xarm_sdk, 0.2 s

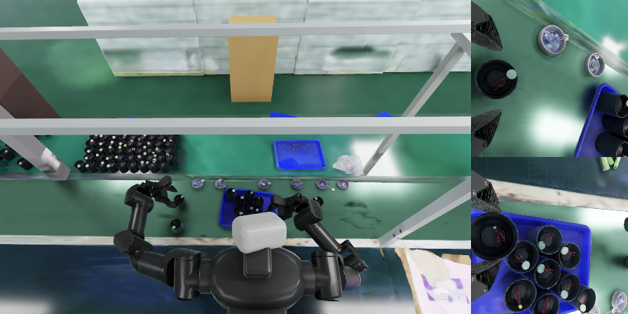R 365 -92 111, 3 56 -83, 100 -4 1, 63. L 490 426 81, 19 -53 -83, -94 -34 0, 82. Camera -143 42 1420, 57 3 -82, 2 -100 -3
right.set_servo_cartesian([364.9, -92.1, 111.1, 179.4, -33.9, 87.8])
right.set_gripper_position(577)
left.set_servo_cartesian([490.3, 425.6, 81.4, 180.0, -34.1, -69.9])
left.set_gripper_position(751)

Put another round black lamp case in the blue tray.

right.set_servo_cartesian([364.0, -90.4, 81.1, 180.1, -33.9, 87.4])
right.set_gripper_position(205)
left.set_servo_cartesian([491.3, 425.9, 66.5, 180.0, -34.1, -69.8])
left.set_gripper_position(754)
